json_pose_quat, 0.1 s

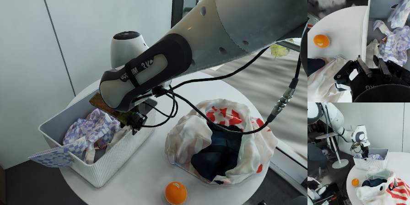R 573 252 169, 3 5 -100, 82 57 5, 50. Camera 77 340 706, 72 -27 -64, -35 -94 0
{"arm": {"position": [0.573, 0.252, 0.169], "rotation": [0.000, -0.463, -0.886, -0.030], "gripper": 0.050}}

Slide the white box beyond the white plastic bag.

{"arm": {"position": [0.577, 0.246, 0.138], "rotation": [-0.016, -0.462, -0.886, -0.034]}}
